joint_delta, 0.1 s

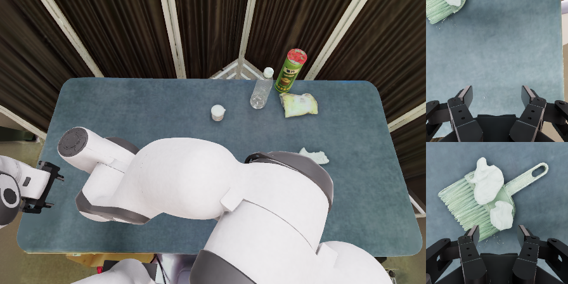R joints 40 35 20 -106 -19 139 129, 332 306 69, 3 1 -100, -98 22 -2, 54. L joints 23 -23 22 -166 15 144 83, 251 476 145, 0 0 -100, -99 12 0, 68. Camera 160 -1 851, 37 1 -93, 7 -100 1

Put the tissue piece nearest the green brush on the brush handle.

R481451522483532453475499 L500500500500500500500501
